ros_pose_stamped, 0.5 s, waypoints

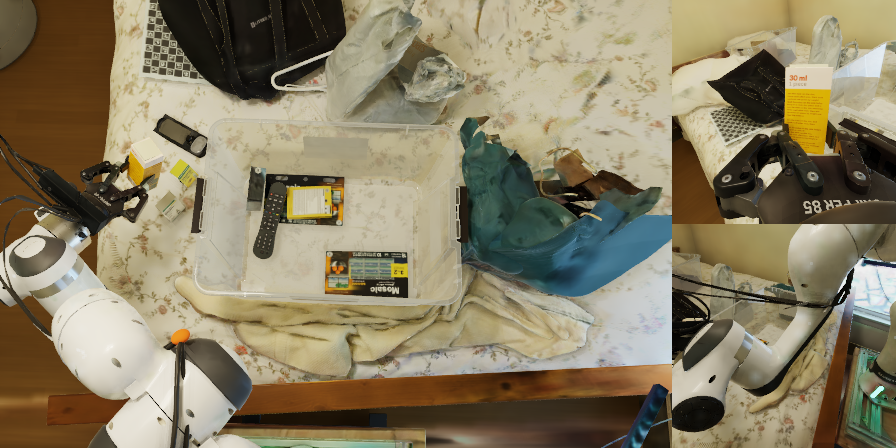R 624 335 311, 77 -53 -35, -61 -78 -16, 46. Camera 251 -68 1423, 24 1 -97, 3 -100 0
pose: {position: {x: 0.6236, y: 0.3347, z: 0.3109}, orientation: {x: 0.759, y: -0.309, z: 0.559, w: 0.122}}
gripper: {position: 0.0461}

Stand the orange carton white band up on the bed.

pose: {position: {x: 0.5990, y: 0.4452, z: 0.1216}, orientation: {x: 0.683, y: -0.158, z: 0.695, w: 0.160}}
gripper: {position: 0.0079}
